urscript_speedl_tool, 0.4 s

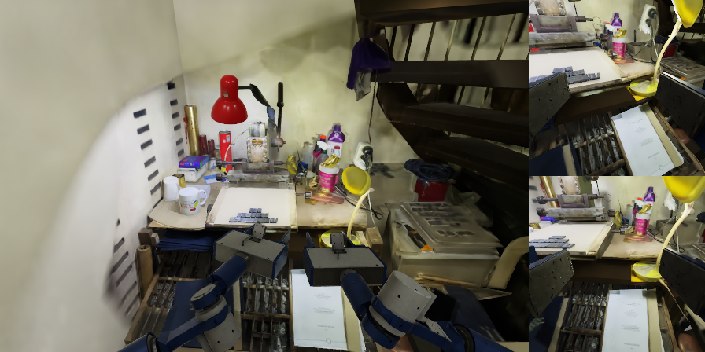R 164 430 544, -3 22 98, 100 0 3, 86. L 21 433 580, 41 21 89, 91 0 -41, 86. Base. Camera 608, 0 41 91, 100 0 0

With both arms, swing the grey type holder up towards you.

speedl(in_tool([0.000, 0.000, 0.000, 0.00, 0.00, 0.00]), a=5) # right
rq_move(0) # right
speedl(in_tool([0.000, 0.000, 0.000, 0.00, 0.00, 0.00]), a=5) # left
rq_move(0) # left
set_base([0.048, -0.007, 0.042])
